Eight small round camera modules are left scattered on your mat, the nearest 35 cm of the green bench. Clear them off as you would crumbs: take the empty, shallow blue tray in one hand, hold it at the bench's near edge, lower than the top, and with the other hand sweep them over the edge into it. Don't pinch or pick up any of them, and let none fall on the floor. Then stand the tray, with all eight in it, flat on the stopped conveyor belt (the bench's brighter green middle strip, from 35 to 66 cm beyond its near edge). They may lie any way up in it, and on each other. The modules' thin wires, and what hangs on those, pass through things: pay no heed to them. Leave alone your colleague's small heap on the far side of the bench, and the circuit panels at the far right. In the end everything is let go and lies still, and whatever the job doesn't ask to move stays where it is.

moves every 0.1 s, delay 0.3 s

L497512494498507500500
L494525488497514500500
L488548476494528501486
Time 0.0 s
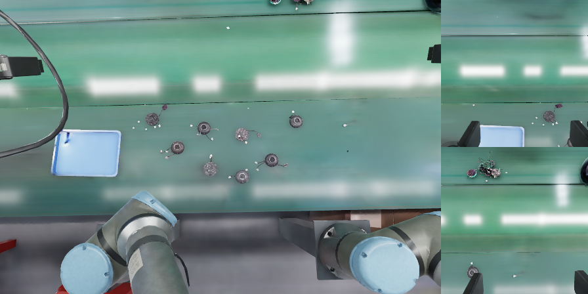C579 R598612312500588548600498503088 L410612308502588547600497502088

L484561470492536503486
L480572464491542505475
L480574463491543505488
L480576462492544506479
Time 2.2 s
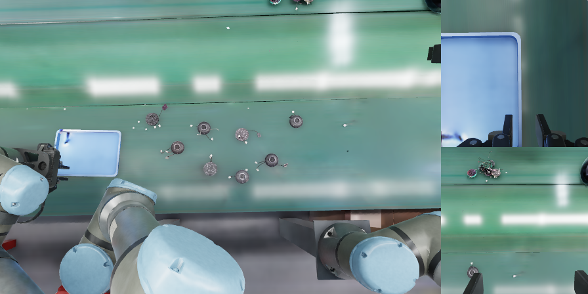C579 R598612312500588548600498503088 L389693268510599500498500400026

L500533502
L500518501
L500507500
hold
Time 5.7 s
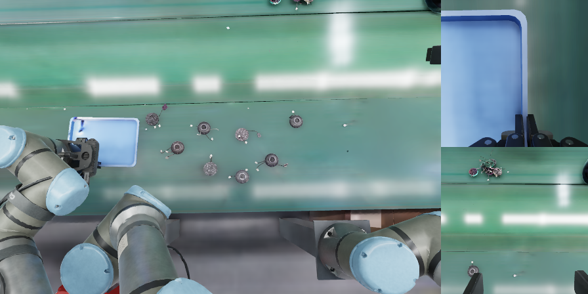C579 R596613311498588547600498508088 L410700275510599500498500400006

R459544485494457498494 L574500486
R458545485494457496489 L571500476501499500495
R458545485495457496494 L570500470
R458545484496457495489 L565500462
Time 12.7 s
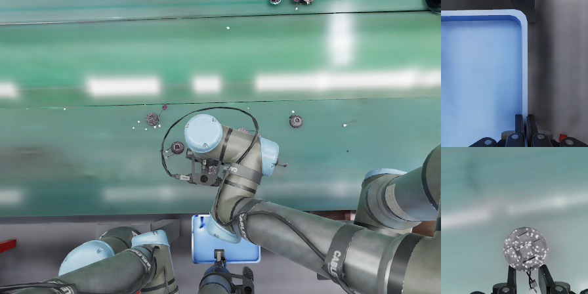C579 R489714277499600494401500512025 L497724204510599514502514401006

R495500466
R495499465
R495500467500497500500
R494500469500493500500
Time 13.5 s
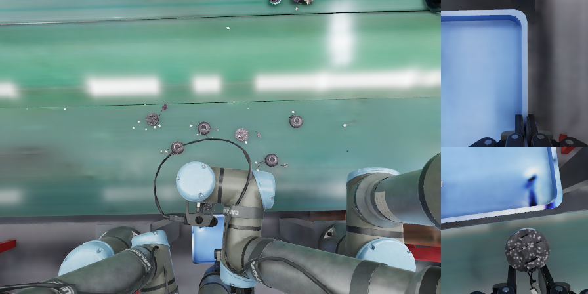C579 R485714253499600494400500507025 L497724204510599514502514401006

R500500466
R499500466
R512486478
R524473490500501500500
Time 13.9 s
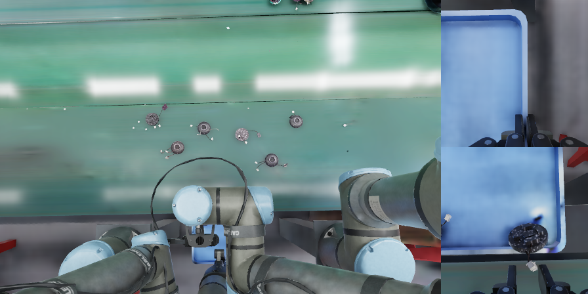C579 R485714241500600494400500498025 L497724204510599514502514401006

R541473518500509500500
R549486536501517500500
R557497552502524500500
R556498554502525499500
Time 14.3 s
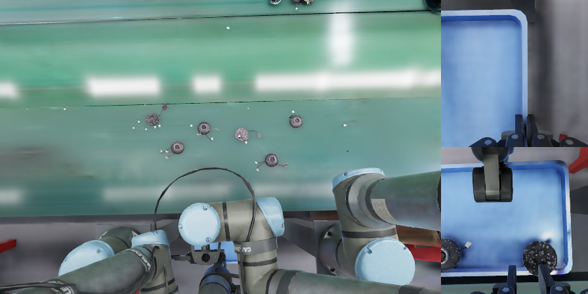C579 R490708235500600494400500500025 L497724204510599514502514401006

R556500555502525499500
R556500555502525499500
R557500555502524499500
R557500555502525499500
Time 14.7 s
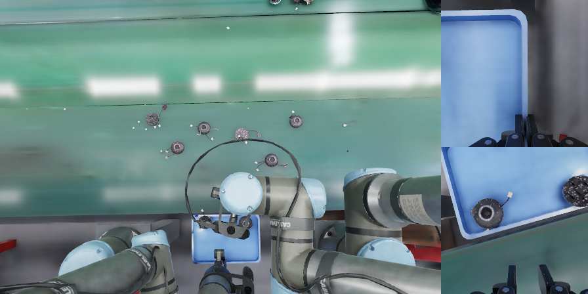C579 R509706253499600496404500527025 L497724204510599514502514401006

R556500554501524499500
R554500552501524499500
R542500542501519499500
R533500532501514499500
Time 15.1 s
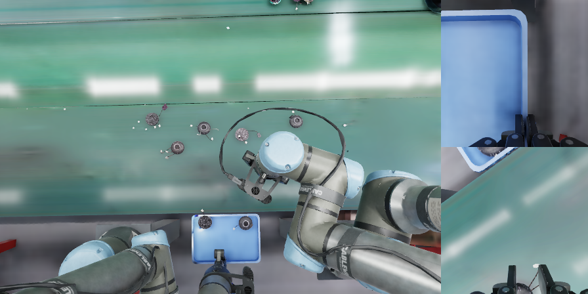C579 R532706275499600499419500558025 L497724204510599514502514401006

R516500516501507499500
R507500507
hold
hold
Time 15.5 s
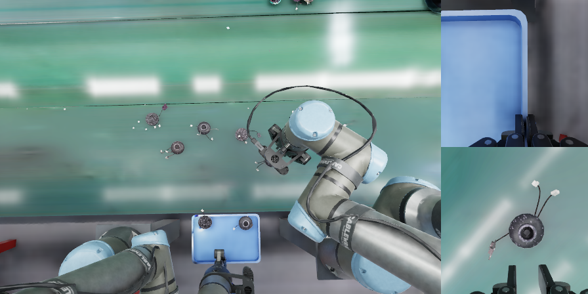C579 R544706288500600500432500573025 L497724204510599514502514401006

hold
R499510499
R498520498
R495525495
R492522493
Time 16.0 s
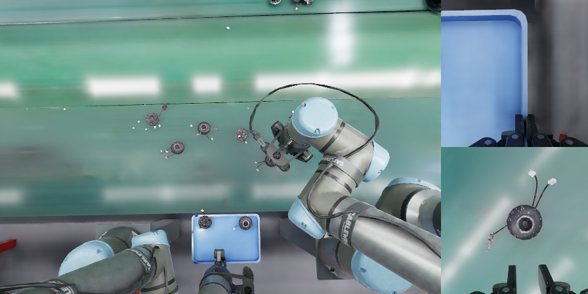C579 R544706288500600500432500573025 L497724204510599514502514401006

R487512489
R485505486
R479500481
R476500478
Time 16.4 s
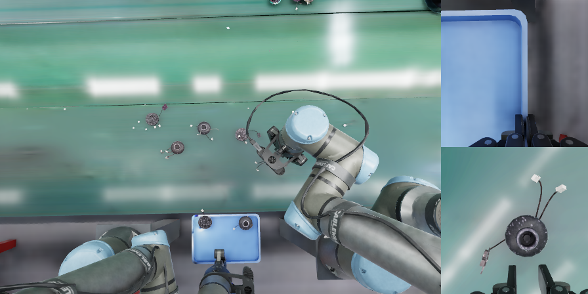C579 R542714286501600500432500573025 L497724204510599514502514401006

R473500476
R474500476
R474500475
R473499475
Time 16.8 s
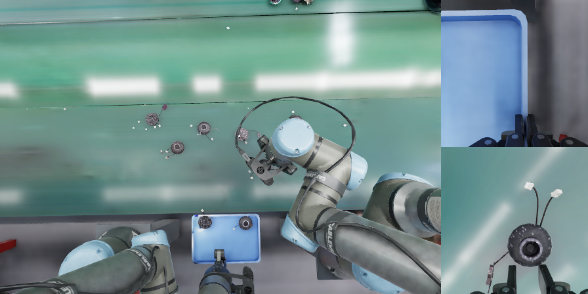C579 R533714278501600500432500573025 L497724204510599514502514401006

R474499476500497501500
R474499478500496501500
R474500480500486500500
R474500481500478500500
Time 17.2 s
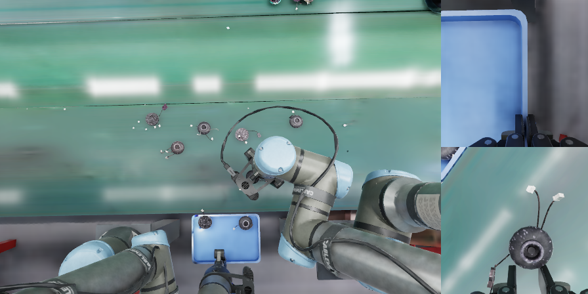C579 R525714270501600500432500573025 L497724204510599514502514401006

R475500480500470500500
R477500478500470500500
R479500476500470500500
R481500474500470500500
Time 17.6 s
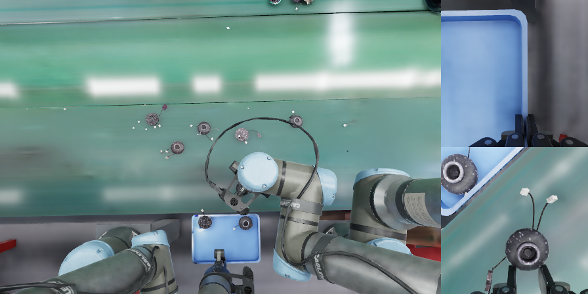C579 R516714263500600500419500559025 L497724204510599514502514401006

R485500473500475500500
R488500472500480500500
R492500469500490500500
R494499466500495500500
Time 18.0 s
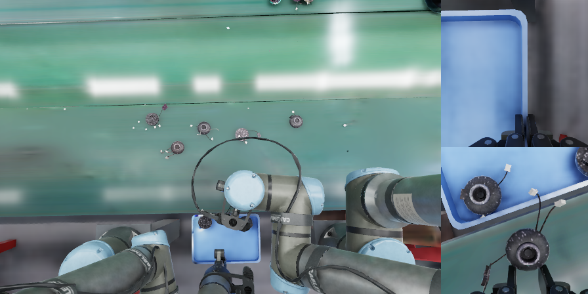C579 R508715253500600500402500521025 L497724204510599514502514401006

R495499464
R495499464
R498484481
R500467498500501500500
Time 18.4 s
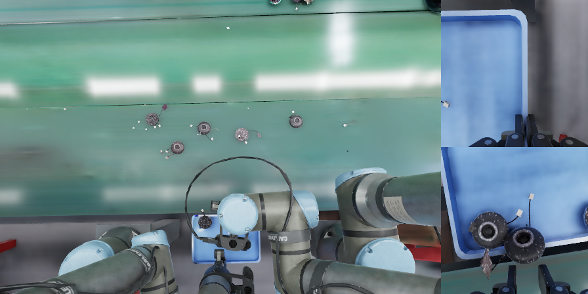C579 R506714241500600500401500512025 L497724204510599514502514401006

R505470535500503501500
R509486558500505500500
R513500577500506500500
R512499575500505500500
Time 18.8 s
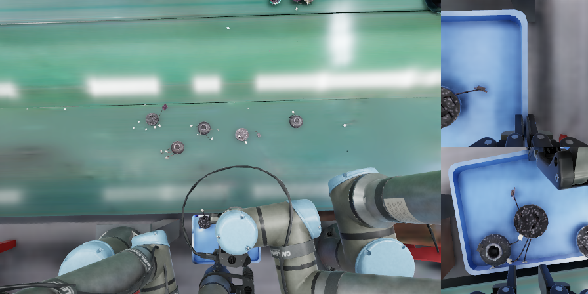C579 R506708237500600500401500512025 L497724204510599514502514401006

R513500576500505500500
R512499575500505500500
R512500576500505500500
R513500576500505500500
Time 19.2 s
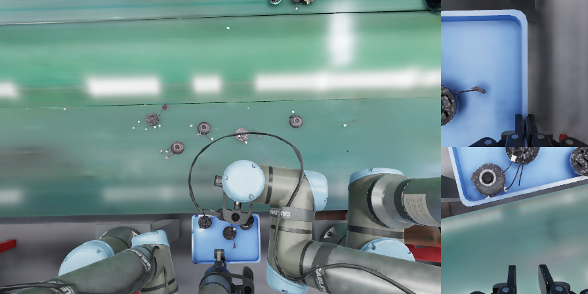C579 R509706263500600500402500519025 L497724204510599514502514401006

R513500575500505500500
R512500572500505500500
R510500557500504500500
R508500543
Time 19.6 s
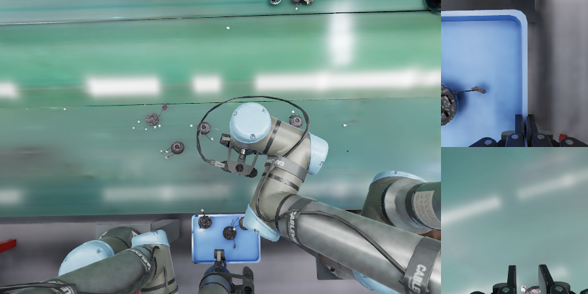C579 R513706290500600500403500525025 L497724204510599514502514401006

R505500522
R502500509
hold
hold
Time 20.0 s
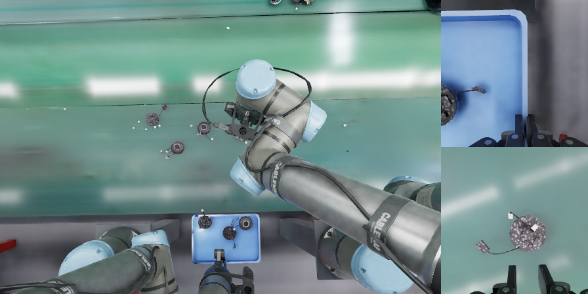C579 R516706309500600500404500529025 L497724204510599514502514401006

R499510500497500501500 L500500500501500500495
R498520499495500502500 L500500500502500500495
R496523495494500502500
R495518490496500502500
R495509483
